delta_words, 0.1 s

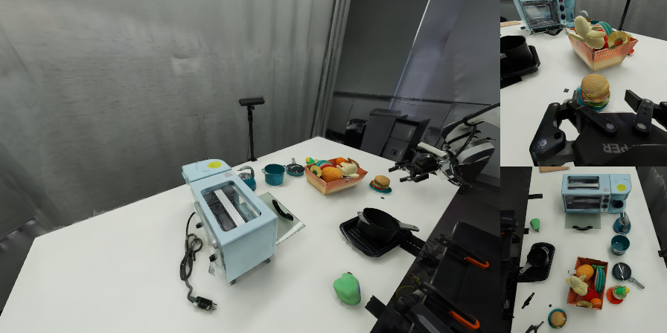R 727 508 733, -90 44 6, 7 1 100, 89. Camera 587, -1 51 86, 100 2 0

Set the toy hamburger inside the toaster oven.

R left 24 down 12 near 1 tipaway 0
